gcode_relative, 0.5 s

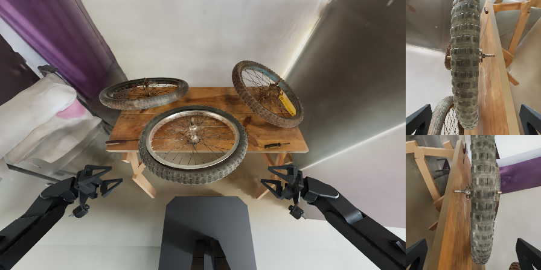R 324 -211 136, 41 90 -14, 31 1 95, 84. L 327 359 129, 41 -90 -11, -29 -2 -96, 84. Base. Camera 218 24 619, 50 0 -87, 0 -100 0

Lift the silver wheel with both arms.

T1 G91 G1 X0.0 Y0.0 Z0.0 A0.0 B0.0 C0.0 S85.4
T2 G91 G1 X0.0 Y0.0 Z0.0 A0.0 B0.0 C0.0 S84.1
M100 (base) 26.0 0.6 -0.1
